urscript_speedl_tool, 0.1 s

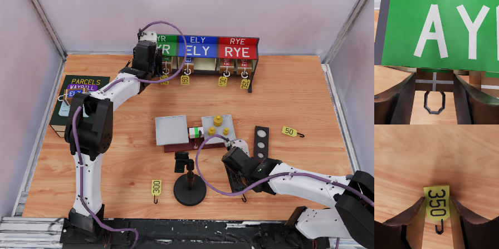R 168 948 325, -12 90 42, 96 0 28, 31. L -143 846 747, -2 52 85, 100 4 0, 46. Camera 965, 0 86 50, 100 0 0

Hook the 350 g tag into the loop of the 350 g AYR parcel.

speedl(in_tool([0.000, 0.000, 0.000, 0.00, 0.00, 0.00]), a=5) # right
rq_move(203) # right
speedl(in_tool([0.000, 0.000, 0.000, 0.01, -0.03, 0.02]), a=5) # left
rq_move(110) # left
